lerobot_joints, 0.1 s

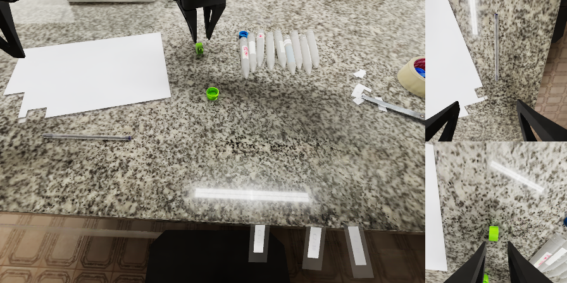R joints -104 2 104 -78 -118 -49 76, 589 50 42, -1 -1 -100, 38 -92 1, 26. L joints 136 -63 -122 121 109 -41 -88, 388 265 119, 1 0 -100, -100 3 -1, 69. Torso joints 100. Base. Camera 220 27 258, 50 0 -87, 1 -100 1
{"right_j1.pos": -104.4, "right_j2.pos": 2.1, "right_j3.pos": 104.2, "right_j4.pos": -77.9, "right_j5.pos": -118.3, "right_j6.pos": -49.0, "right_j7.pos": 75.9, "right_grip.pos": 26, "left_j1.pos": 135.7, "left_j2.pos": -63.4, "left_j3.pos": -122.5, "left_j4.pos": 120.7, "left_j5.pos": 109.0, "left_j6.pos": -40.5, "left_j7.pos": -88.0, "left_grip.pos": 69, "t1.pos": 100.0, "forward.pos": 0.0, "left.pos": 0.0, "turn_left.pos": 0.0}

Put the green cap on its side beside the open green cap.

{"right_j1.pos": -104.4, "right_j2.pos": 1.8, "right_j3.pos": 104.0, "right_j4.pos": -77.7, "right_j5.pos": -118.2, "right_j6.pos": -49.0, "right_j7.pos": 75.9, "right_grip.pos": 25, "left_j1.pos": 135.7, "left_j2.pos": -63.4, "left_j3.pos": -122.5, "left_j4.pos": 120.7, "left_j5.pos": 109.0, "left_j6.pos": -40.5, "left_j7.pos": -88.0, "left_grip.pos": 70, "t1.pos": 100.0, "forward.pos": 0.0, "left.pos": 0.0, "turn_left.pos": 0.0}
